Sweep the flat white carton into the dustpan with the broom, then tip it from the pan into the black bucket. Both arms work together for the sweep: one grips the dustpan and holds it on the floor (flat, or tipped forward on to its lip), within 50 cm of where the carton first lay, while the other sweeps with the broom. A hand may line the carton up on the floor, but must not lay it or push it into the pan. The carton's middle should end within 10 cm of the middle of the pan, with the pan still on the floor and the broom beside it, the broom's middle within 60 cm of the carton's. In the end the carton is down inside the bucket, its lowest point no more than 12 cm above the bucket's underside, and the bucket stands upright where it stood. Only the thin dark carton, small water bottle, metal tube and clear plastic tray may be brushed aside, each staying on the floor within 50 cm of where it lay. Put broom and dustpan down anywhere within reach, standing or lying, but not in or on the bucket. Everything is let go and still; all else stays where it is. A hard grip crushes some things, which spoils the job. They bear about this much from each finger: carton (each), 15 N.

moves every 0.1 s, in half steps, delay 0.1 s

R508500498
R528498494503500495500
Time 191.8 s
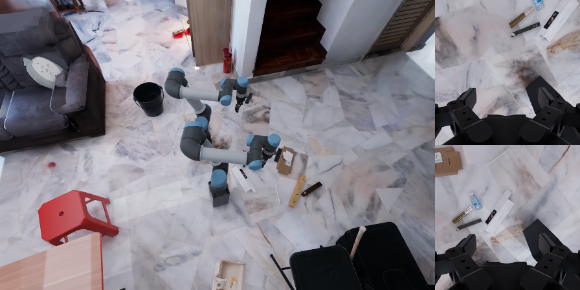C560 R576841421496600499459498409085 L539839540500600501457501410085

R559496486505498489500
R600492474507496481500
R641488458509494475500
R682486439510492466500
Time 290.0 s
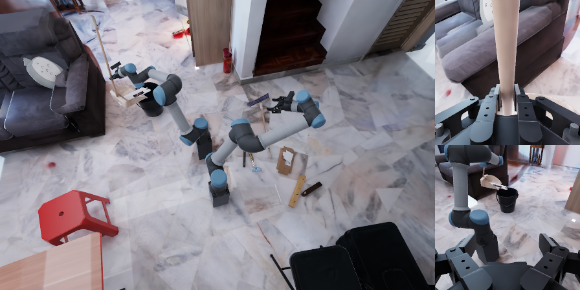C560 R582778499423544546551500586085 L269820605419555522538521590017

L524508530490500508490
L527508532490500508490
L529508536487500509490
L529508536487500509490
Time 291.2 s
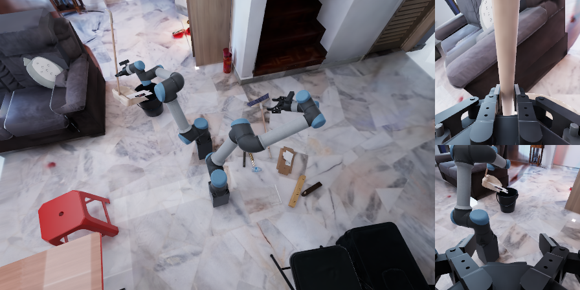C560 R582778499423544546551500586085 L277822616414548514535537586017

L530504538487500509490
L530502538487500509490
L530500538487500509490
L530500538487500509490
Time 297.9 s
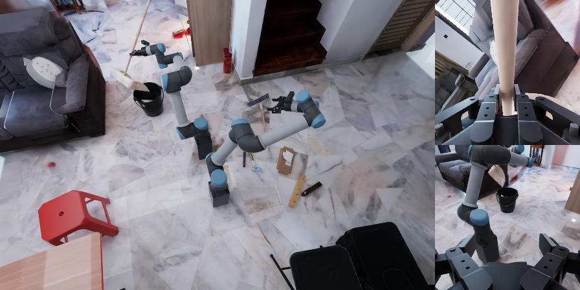C560 R582778499423544546551500586085 L309802659404526506524571567017

L677646709520534484490
L646620665516528486490
L623600634514522490490
L720660701521536478490
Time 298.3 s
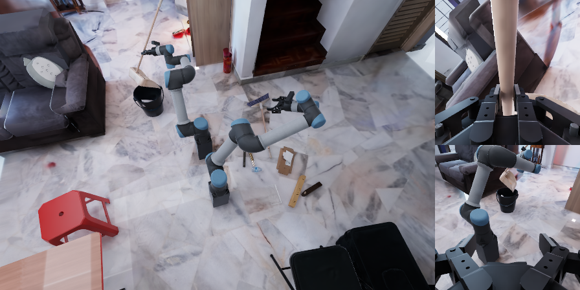C560 R582778499423544546551500586085 L325815680407530520535564569017

L684634661516530482490
L655612633514524485490
L768678686519538474490
L722648647516532479490
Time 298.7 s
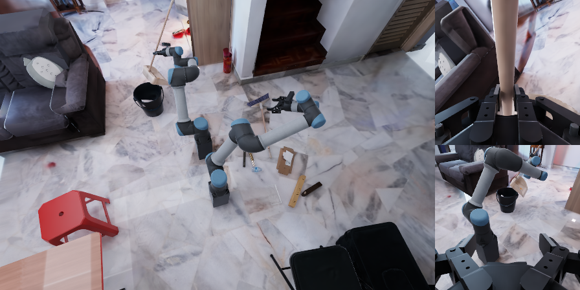C560 R582778499423544546551500586085 L346829699412535533547556568017

L685622619512526481490
L804688652517538470490
L748654617513530475490
L705626591510524480490
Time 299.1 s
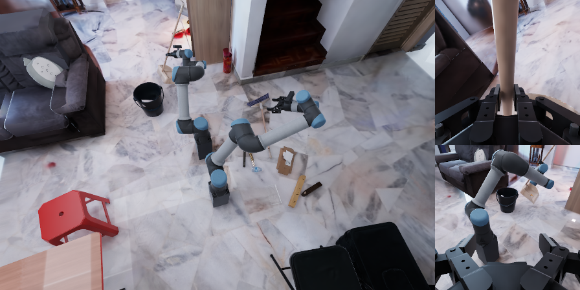C560 R582778499423544546551500586085 L373846716421540546561546565017

L818686605512536467490
L757652577510530473490
L711624560507524478490
L812678558507534467490
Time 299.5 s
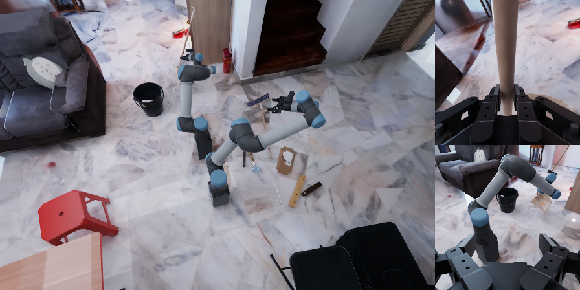C560 R582778499423544546551500586085 L404864729432545558573535559017

L748642540505526474490
L702618530504520479490
L782660517503528469490
L721628507502522475490
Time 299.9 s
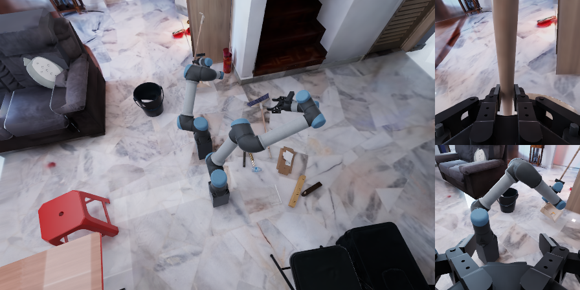C560 R582778499423544546551500586085 L433880735444550566582525551017

L679604503500518481490
L733632486499522476490
L681604485500518481490
L720626472498520477490
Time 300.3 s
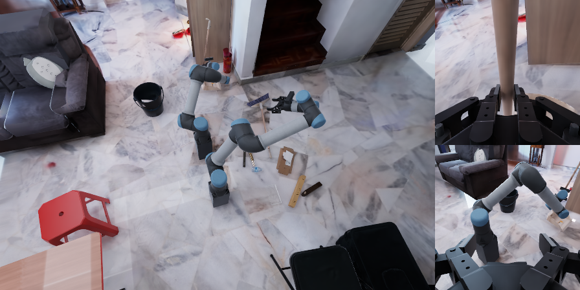C560 R582778499423544546551500586085 L458893735455554571588516544017

L695614471497518479490
L648588474498514484490
L598562480498510489490
L556538486499506494490
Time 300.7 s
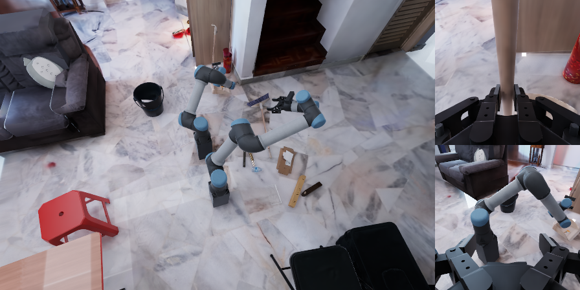C560 R582778499423544546551500586085 L480905733465558574592509538017

L529524492
L516518494
L509514497
L507512497
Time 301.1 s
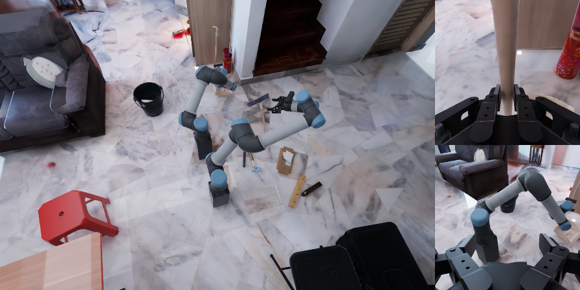C560 R582778499423544546551500586085 L485908732467558574593507536017

L504508498
L501504498
hold
hold
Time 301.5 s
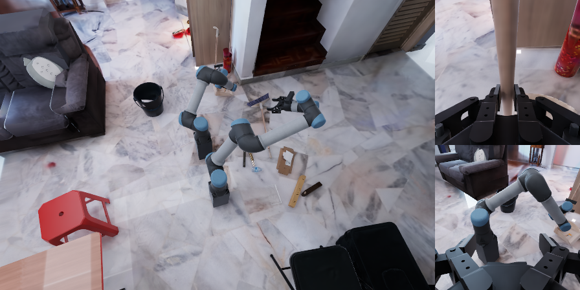C560 R582778499423544546551500586085 L486909731467559574593507536017

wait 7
L499502502
L499506502
L499516502
L499526502
L499532502
L499536502
L499534502
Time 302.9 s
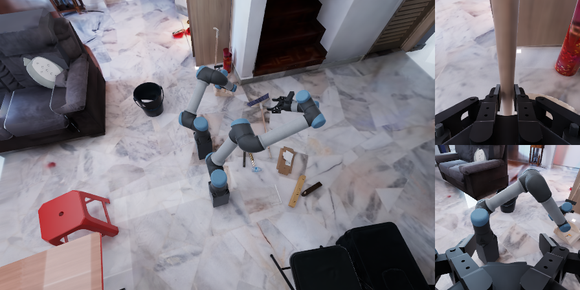C560 R582778499423544546551500586085 L486912731467559574593507536017

L499530502
L499524502
L499520502
L499516502500500500540
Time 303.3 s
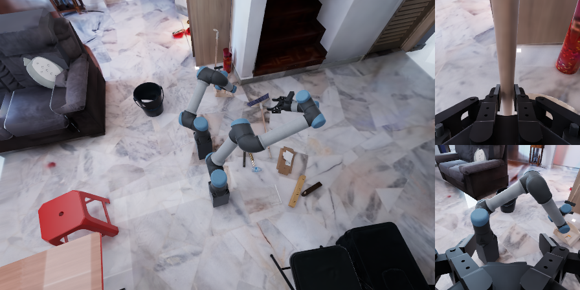C560 R582778499423544546551500586085 L486915731467559574593507536017

L499512502500500500540
L499508502500500500540
L500506500500500500540
L500504500500500500540
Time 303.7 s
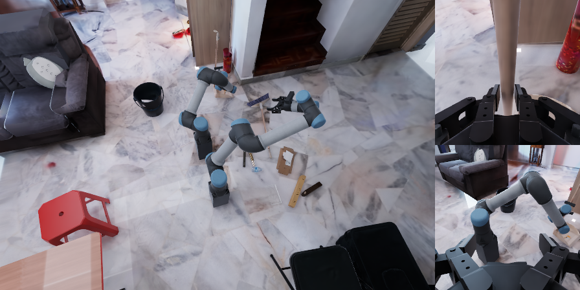C560 R582778499423544546551500586085 L486916731467559574593507536029

L498504499500500500540
L502500494500500500535
L504496491500500500528
L506490483500500500525
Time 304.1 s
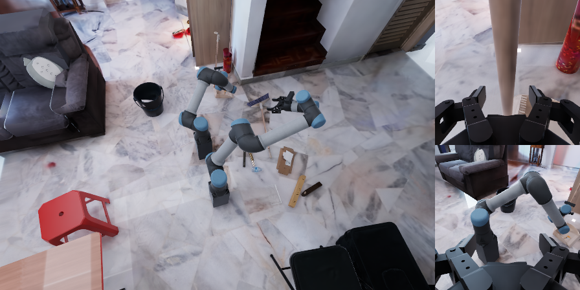C560 R582778499423544546551500586085 L486916731467559574593507536065

L511484476500500500515
L514476471
L516472468
L517470466
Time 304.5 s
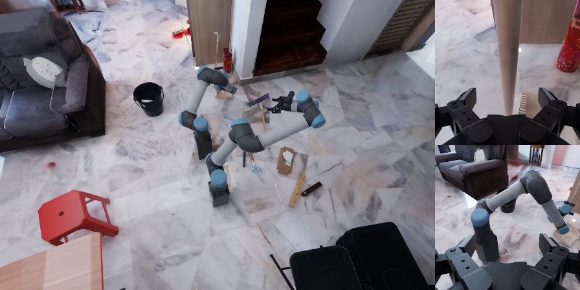C560 R582778499423544546551500586085 L486915729467559574593507536085

L520468465
L520466465
L520466465
L518464469
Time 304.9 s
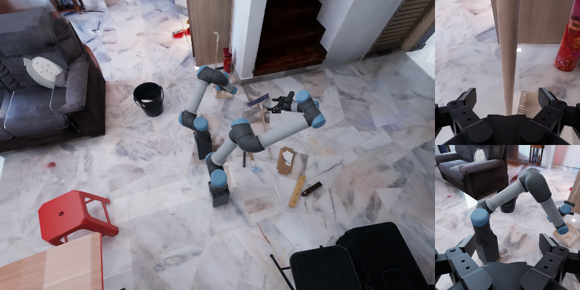C560 R582778499423544546551500586085 L488912725467559574593507536085

L516462472
L511460479
L509458487
L506462490
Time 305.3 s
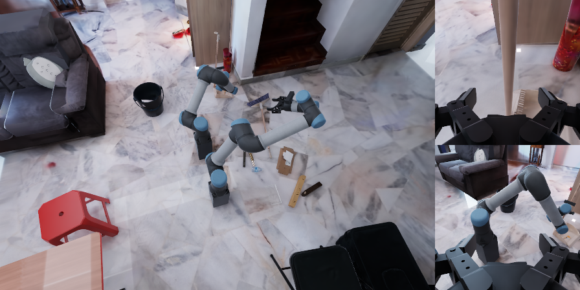C560 R582778499423544546551500586085 L489909722467559574593507536085

L506466494
L505474496
L505482496
L505488496
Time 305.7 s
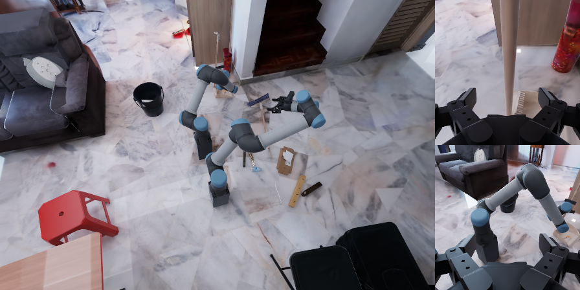C560 R582778499423544546551500586085 L490905722467559574593507536085

L505490496
L505494496
L504496498
hold
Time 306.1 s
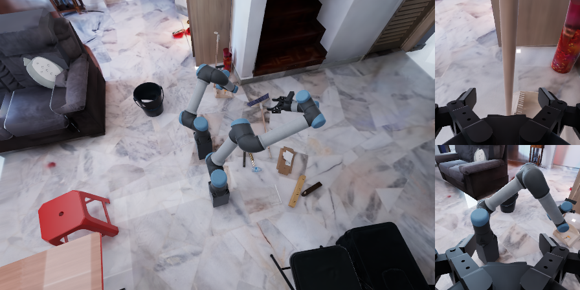C560 R582778499423544546551500586085 L490904721467559574593507536085

hold
hold
hold
hold
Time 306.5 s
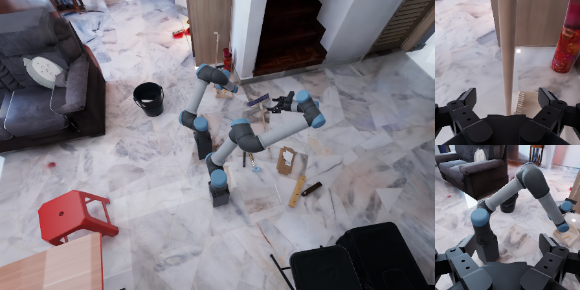C560 R582778499423544546551500586085 L490903721467559574593507536085

hold
hold
hold
hold
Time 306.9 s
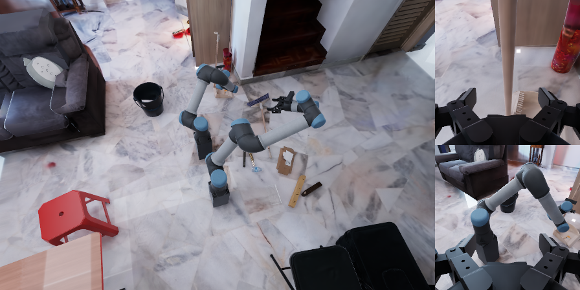C560 R582778499423544546551500586085 L490903721467559574593507536085

hold
hold
hold
hold
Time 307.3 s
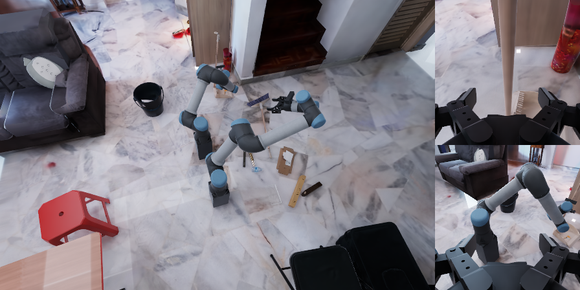C560 R582778499423544546551500586085 L490904721467559574593507536085

done
